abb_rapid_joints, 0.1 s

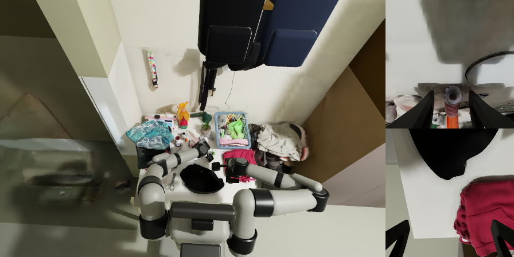R joints -55 72 -75 -142 -6 58 -58, 301 -181 148, -1 0 -100, 100 -2 -1, 89. L joints -43 4 -70 -66 -65 19 -77, 525 0 15, 31 32 -89, -70 71 1, 38. Camera -140 40 1215, 57 -1 -82, 2 -100 3
T_ROB_R: MoveAbsJ [-54.7,72.3,-74.6,-141.5,-6.0,58.4,-57.8], vmax, fine, tool0;
T_ROB_R: g_MoveTo 89.3;
T_ROB_L: MoveAbsJ [-43.2,4.3,-69.6,-65.7,-65.3,18.7,-76.6], vmax, fine, tool0;
T_ROB_L: g_MoveTo 37.6;

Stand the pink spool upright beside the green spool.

T_ROB_L: MoveAbsJ [-43.1,3.8,-69.3,-64.8,-65.5,18.0,-76.2], vmax, fine, tool0;
T_ROB_L: g_MoveTo 39.2;
